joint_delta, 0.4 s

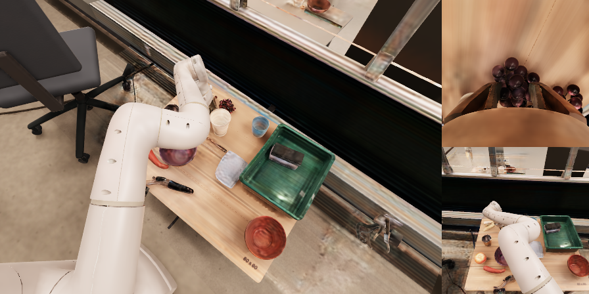R joints 36 73 22 34 -38 84 -57, 778 158 19, 12 -28 -95, 93 37 1, 56. Camera 331 -265 876, 35 29 -89, 64 -77 0

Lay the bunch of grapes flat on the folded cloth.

R523487487463521545489460
